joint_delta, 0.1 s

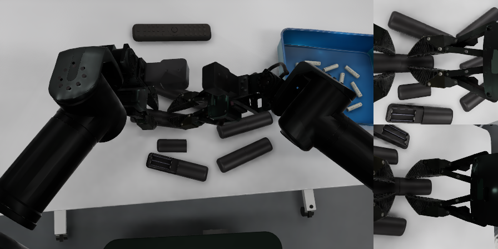R joints -42 -17 56 -85 -7 39 46, 461 113 39, 7 69 -72, 100 -8 2, 15. L joints -40 40 -49 -92 -14 29 -78, 462 154 36, -4 -38 -92, -100 10 0, 30. Camera 161 220 872, 31 -16 -94, -6 -99 14

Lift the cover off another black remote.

R504496509508506507498499 L501502503491504505498490
